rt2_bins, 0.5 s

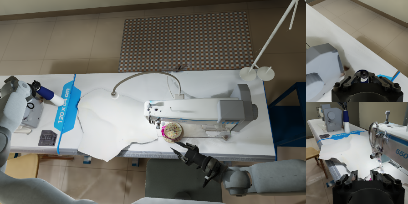R 290 40 148, 46 78 -42, 86 -50 0, 32. L 575 787 226, 48 45 -76, 69 -72 1, 18. Camera 152 1 1074, 36 15 -92, 5 -99 -14

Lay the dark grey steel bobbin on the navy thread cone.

0 128 128 128 128 128 128 165 127 128 130 129 128 129 152
